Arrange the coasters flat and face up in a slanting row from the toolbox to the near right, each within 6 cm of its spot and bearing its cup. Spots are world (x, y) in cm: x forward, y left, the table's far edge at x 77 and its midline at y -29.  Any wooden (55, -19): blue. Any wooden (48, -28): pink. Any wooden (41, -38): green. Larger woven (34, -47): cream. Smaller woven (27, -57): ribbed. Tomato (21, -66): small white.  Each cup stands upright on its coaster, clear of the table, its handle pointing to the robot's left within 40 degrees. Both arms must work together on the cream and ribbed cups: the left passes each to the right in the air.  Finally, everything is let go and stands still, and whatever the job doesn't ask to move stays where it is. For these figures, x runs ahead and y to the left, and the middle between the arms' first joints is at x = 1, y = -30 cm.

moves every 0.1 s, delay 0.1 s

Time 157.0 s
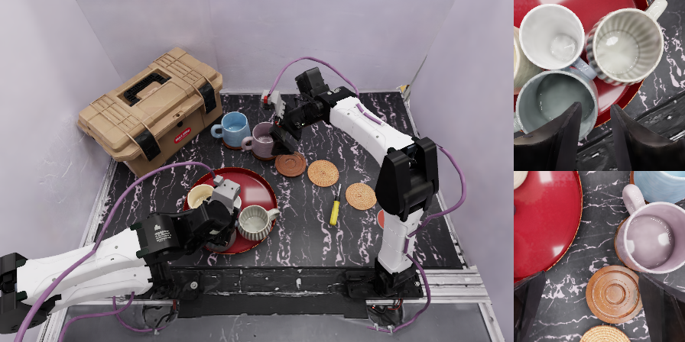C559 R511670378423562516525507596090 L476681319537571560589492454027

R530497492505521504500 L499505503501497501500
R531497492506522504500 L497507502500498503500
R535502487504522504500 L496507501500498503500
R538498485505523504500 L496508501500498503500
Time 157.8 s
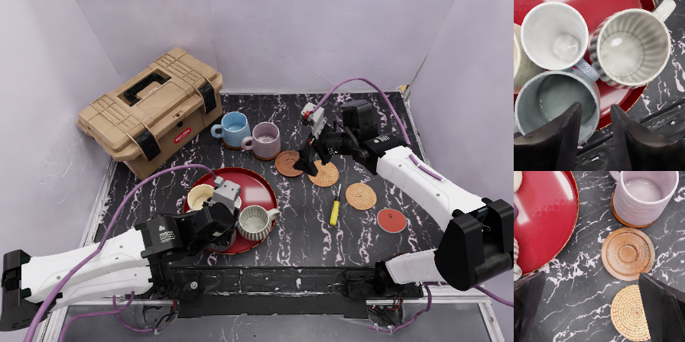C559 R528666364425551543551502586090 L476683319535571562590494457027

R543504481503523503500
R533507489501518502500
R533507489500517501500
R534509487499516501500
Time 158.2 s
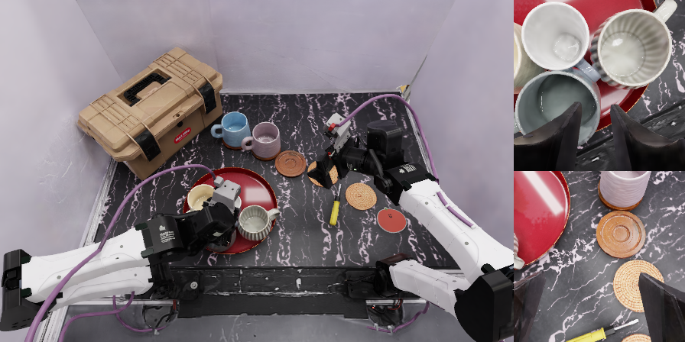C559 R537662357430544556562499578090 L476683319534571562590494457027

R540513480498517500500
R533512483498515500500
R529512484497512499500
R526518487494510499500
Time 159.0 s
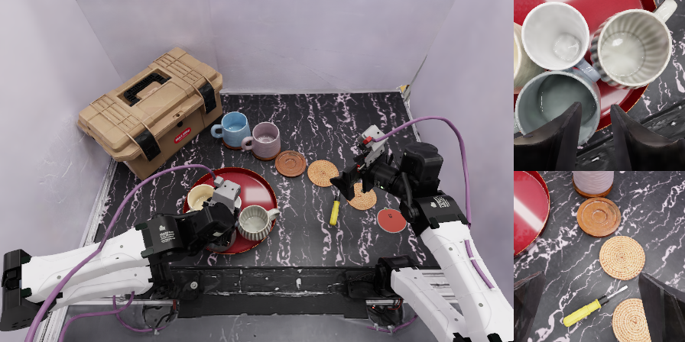C559 R552659348439537570574497567090 L476683319534571562590494457027

R510520492493503498500
R510520493492503498500
R512520493493503498500
R512518493493503499500
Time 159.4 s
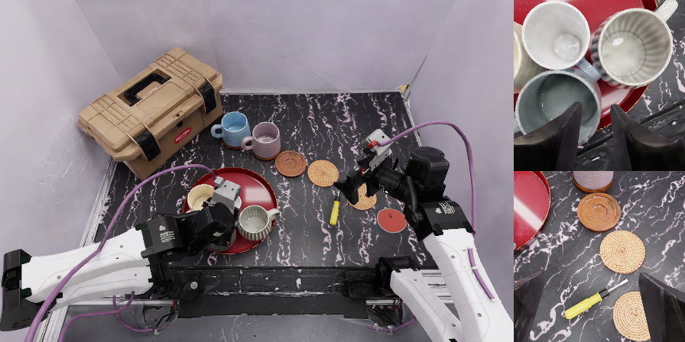C559 R554660346440538570575497566090 L476683319534571562590494457027

R511516492494503499500
R509516493494502499500
R506517495494502499500
R505517497494502499500
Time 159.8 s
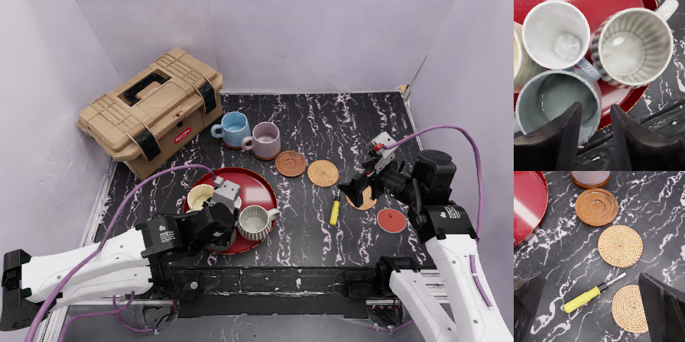C559 R556659344440538570575497566090 L476683319534571562590494457027

R504517499493502499500
R504517500493503499500
R504517500494503499500
R504514500495503499500
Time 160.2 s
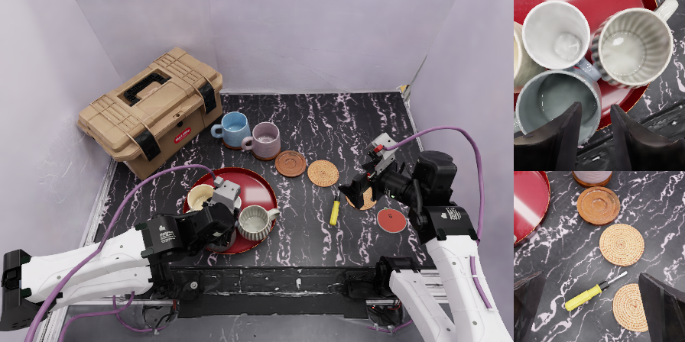C559 R556660344440539570575498566090 L476683319534571562590494457027

R504512501496503499500
R504507502497503499500
R504504502498503499500
R503502502
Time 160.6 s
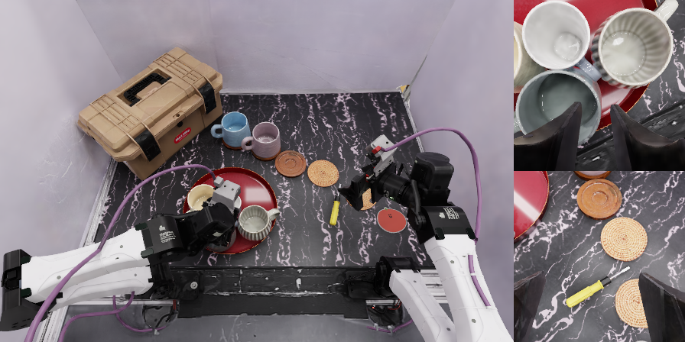C559 R557663344441542569576499565090 L476683319534571562590494457027

hold
hold
hold
hold
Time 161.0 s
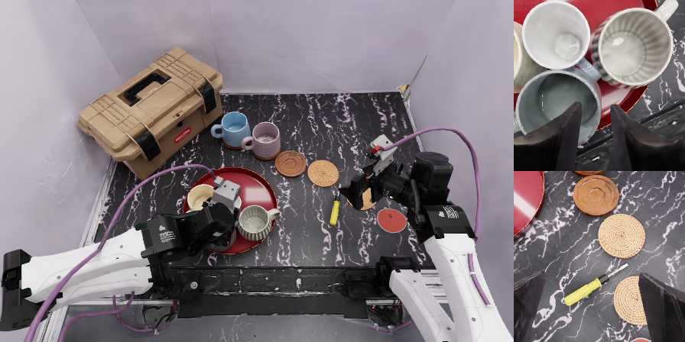C559 R558663344442542570577499564090 L476683319534571562590494457027

hold
L500506500
L501513500500501499500
L501521499
L502530499
L502533498
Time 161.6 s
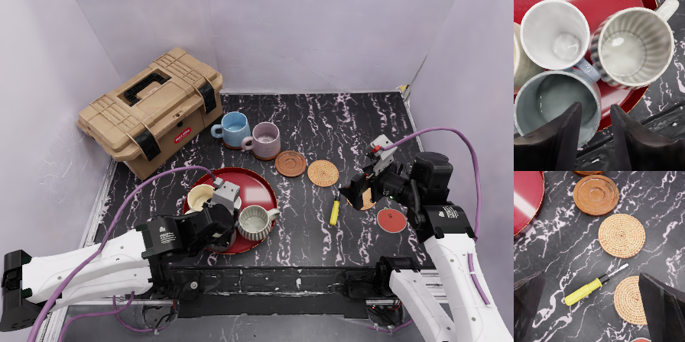C559 R557663344442542570577499564090 L475686319534571562590494457027

L504530499
L505521500
L505514500
L505508500
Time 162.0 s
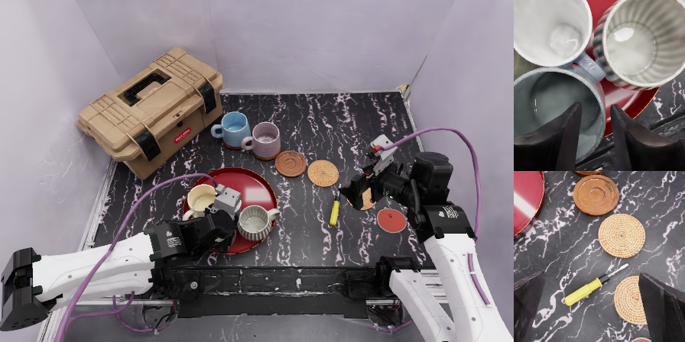C559 R558663344442542570577499564090 L476692319535571562590494457027

L503507499
L501509498
L500509498
L500509498499500501473
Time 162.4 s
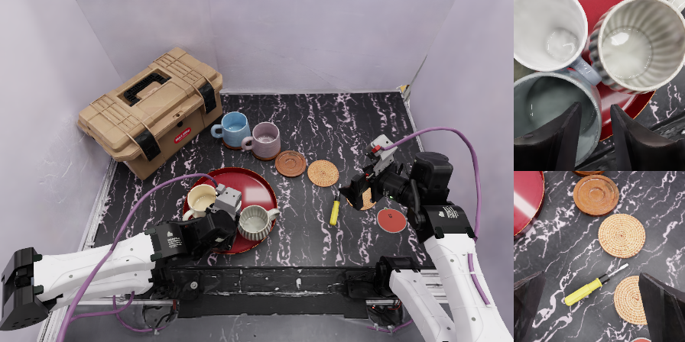C559 R558663344442542570577499564090 L476693319535570562590493457027

L500505499499500501473
L501502499500500500483
L498502500500500501495
L498501500500500501495
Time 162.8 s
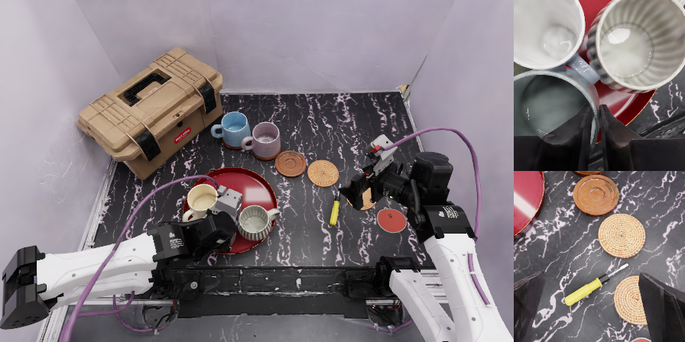C559 R558663344442542570577499564090 L477694319536570561590493456006

L498502500500500501495
L498493499
L498485499
L497470498
L496455497
L496442496
L497437496
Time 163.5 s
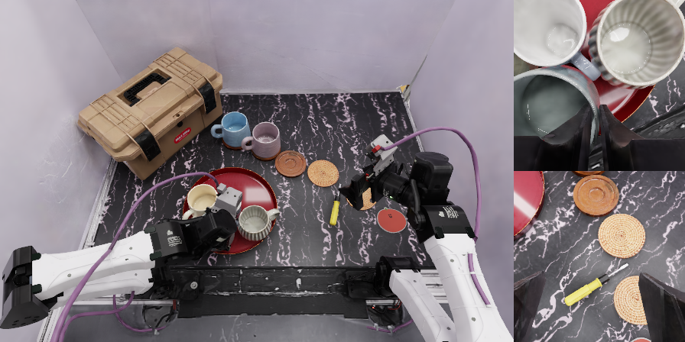C559 R558663344442542570577499564090 L476687318534572560590494456006

L497442497
L496451498
L495467499
L495477501
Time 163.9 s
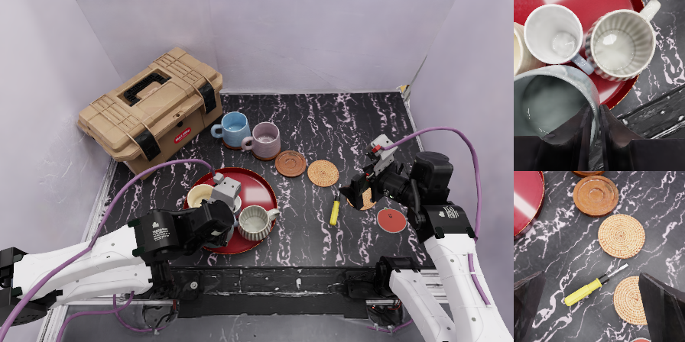C559 R558663344442542570577499564090 L476675316535572560589493455006

L497483502
L499483503503498498495
L501481504503498496495
L503480505504498496495
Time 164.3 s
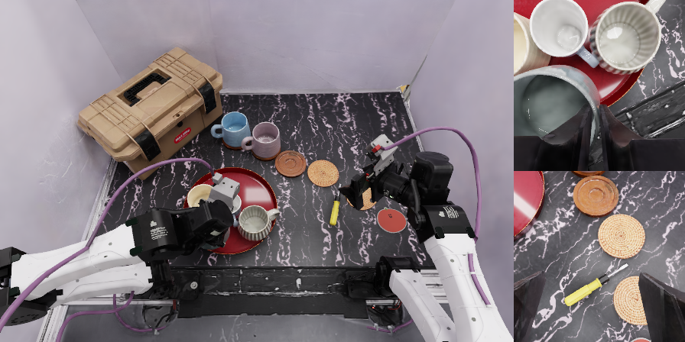C559 R557663344442542570577499564090 L475675315533574558590495456006

L503482506504499496495
L501487505504499497495
L499494504503499499495
L498497503
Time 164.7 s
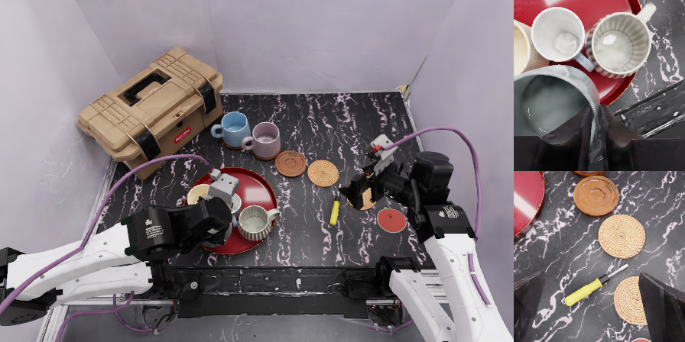C559 R557663344442542570577499564090 L476671316535571561590493456006

L499498502
hold
hold
hold
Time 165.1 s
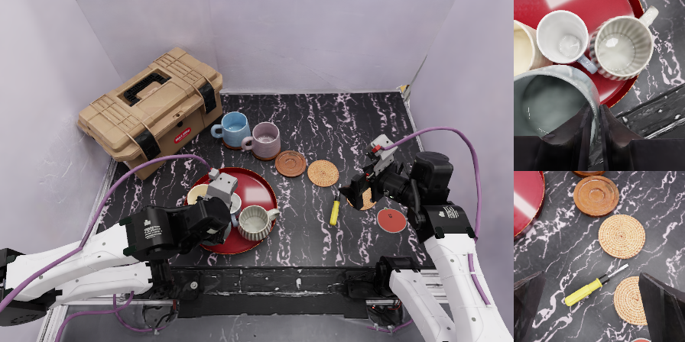C559 R557663344442542570577499564090 L475670317534571562590494457006

hold
L504490503
L506480507
L515474517500498500495
L522477525
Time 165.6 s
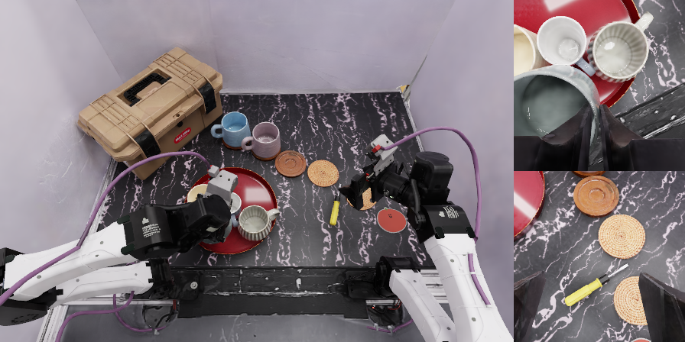C559 R557663344442542570577499564090 L478663320535569564591492459006

L524485528498498502495
L527493530498499502495
L531494530498500500495
L536493533499500498495
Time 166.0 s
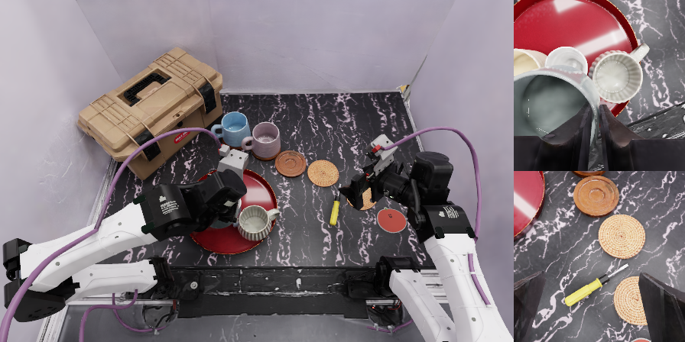C559 R557663344442542570577499564090 L483661328528571565593496464006

L530495524499501497495
L531496525499501496495
L531497526499501496495
L535497533499500497495
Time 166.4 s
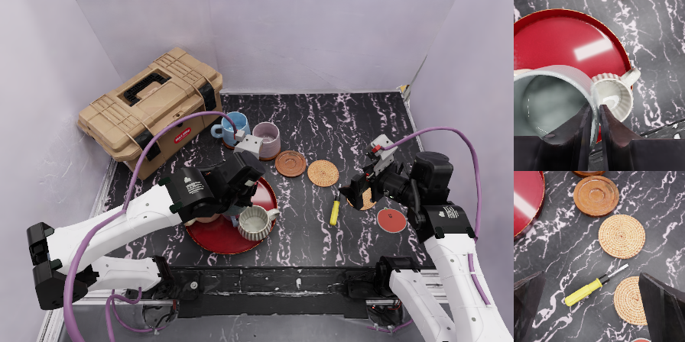C559 R557663344442542570577499564090 L491660336526571565594496466006

L530499527499501496495
L530501527499501496495
L530501527499500496495
L535500533500499496495
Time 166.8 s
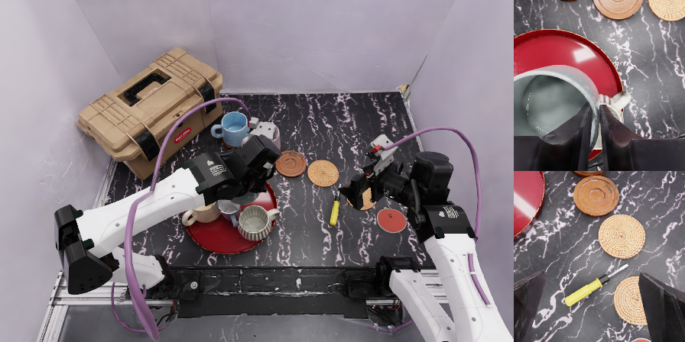C559 R557663344442542570577499564090 L498660345524571566595496469006

L530501527500500496495
L528504527500500497495
L527503529499499497495
L532502536500498497495
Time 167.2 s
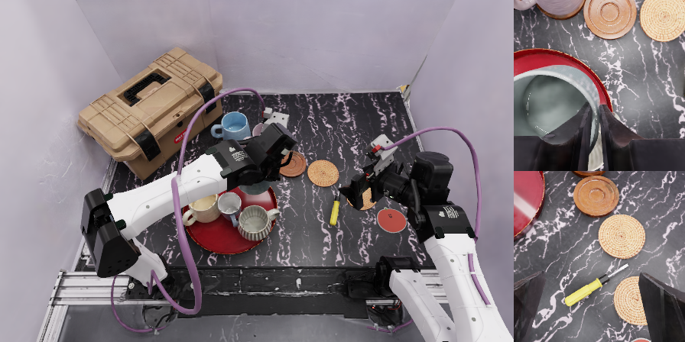C559 R557663344442542570577499564090 L508661355523571567596495472006

L525504528499499497495
L523508526499499498495
L523508527499498498495
L530506534500497497495
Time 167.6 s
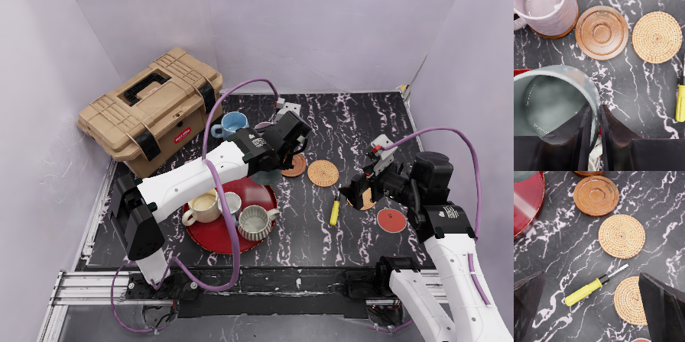C559 R557663344442542570577499564090 L515663362522571567596495474006

L523507527499498497495
L519512526499497498495
L518514527498496499495
L525512534499496497495
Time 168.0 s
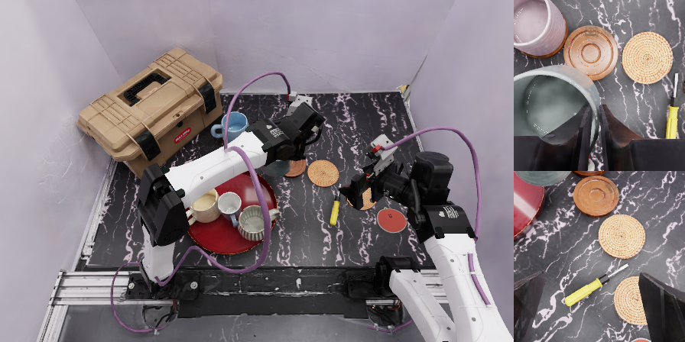C559 R557663344442542570577499564090 L522666371521571568597495475006

L519510527499496498495
L515517524499496499495
L514520523498496500495
L516518526499495499495
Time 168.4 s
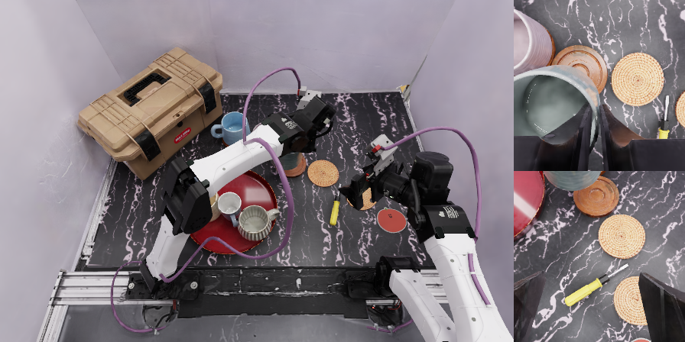C559 R557663344442542570577499564090 L530670379520570568597494478006

L515523525499495499495
L508528520498495499495
L501531513498496500495
L499528510499497499495
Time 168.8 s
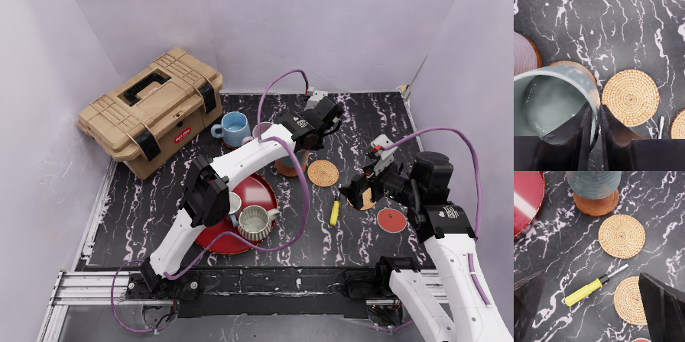C559 R557663344442542570577499564090 L535679384518571568598495480006

L499524509500497498495
L499521508501498498495
L499519507501498498495
L499517507501498498495
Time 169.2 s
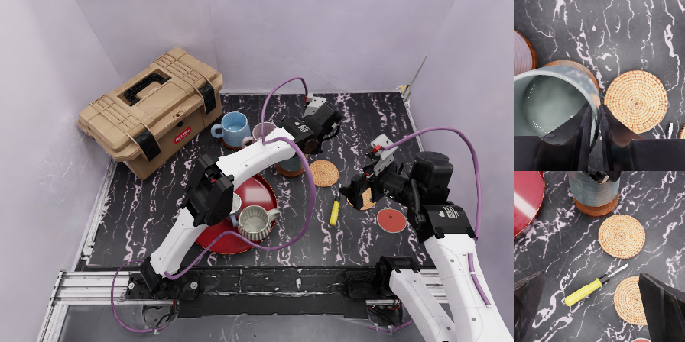C559 R557663344442542570577499564090 L536684385517571568598495481006

L498515506501498498495
L498514506501498498495
L498514505
L498514505
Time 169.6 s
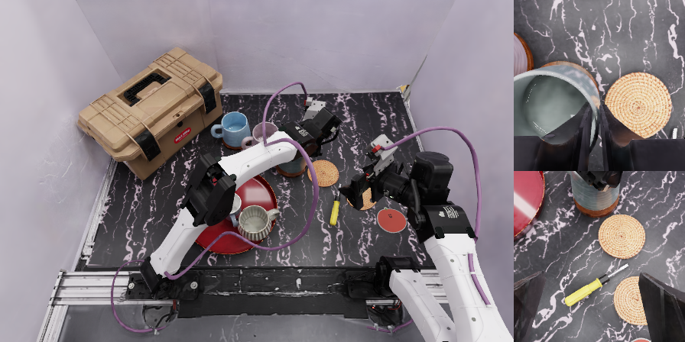C559 R557663344442542570577499564090 L536688385517571568598495481006

L498513505
L498511504
L497510504
L497508504
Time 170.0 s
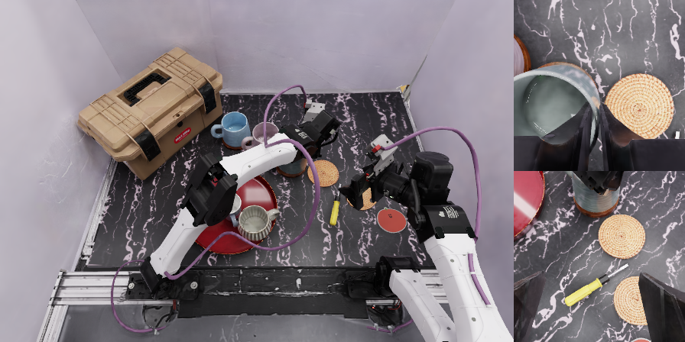C559 R557663344442542570577499564090 L536689386518570569598494481006

L497507503
L496507503
L496508503
L496506502
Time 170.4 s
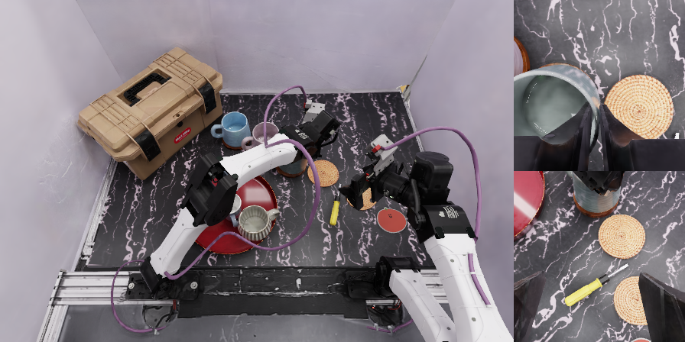C559 R557663344442542570577499564090 L536691386517571569598494481006

L497503503
L499499503
hold
hold
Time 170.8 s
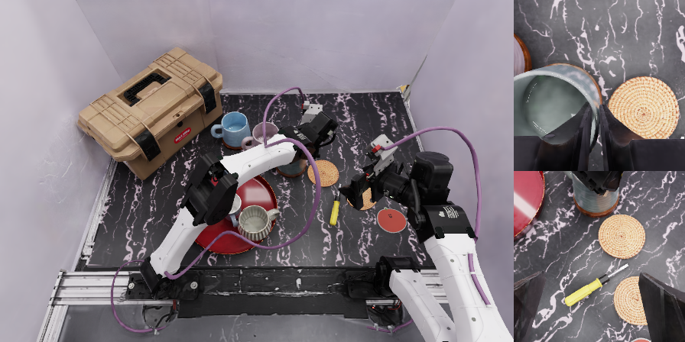C559 R557663344442542570577499564090 L535691387517570569598494483006

hold
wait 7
L501501499499500499531
L501502499499500499531
L501502499499500500527
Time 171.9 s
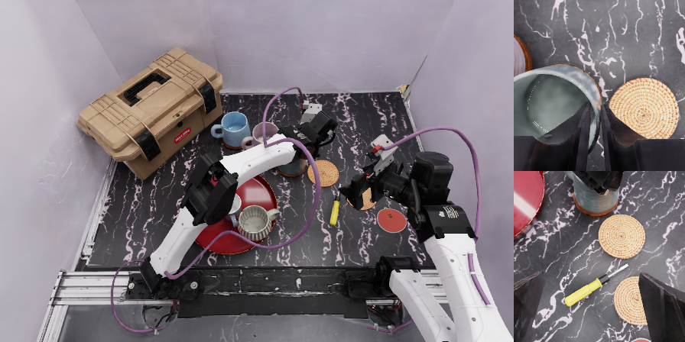C559 R557663344442542570577499564090 L535691387517570570598493483034

L499503497
L498493497
L497482496
L496468496
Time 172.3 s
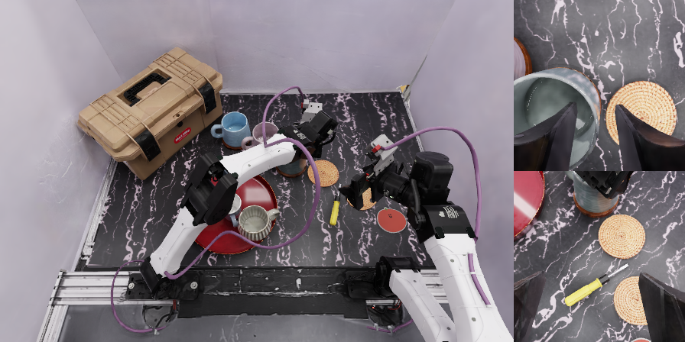C559 R557663344442542570577499564090 L536688388518568571598492483036

L493461494497501502500
L487469491496501503500
L483480489494501505500
L471492483493502507500
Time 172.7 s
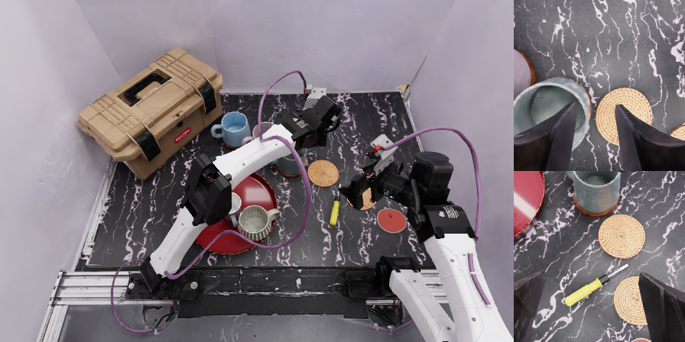C559 R557663344442542570577499564090 L537676389520566573598489483036

L463492481493503507500
L454492477494504506491
L451490475495506505491
L456493476495507504493
